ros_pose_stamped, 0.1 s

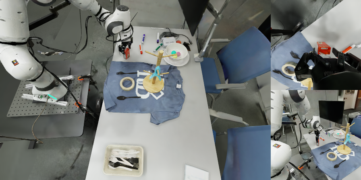R 489 339 76, 0 1 -100, 66 75 0, 76. Camera 521 -421 856, 3 45 -89, 100 -6 0
pose: {position: {x: 0.4894, y: 0.3394, z: 0.0755}, orientation: {x: -0.354, y: -0.935, z: -0.003, w: 0.001}}
gripper: {position: 0.0760}

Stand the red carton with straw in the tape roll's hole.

pose: {position: {x: 0.4897, y: 0.3397, z: 0.0757}, orientation: {x: -0.356, y: -0.935, z: -0.001, w: 0.000}}
gripper: {position: 0.0729}
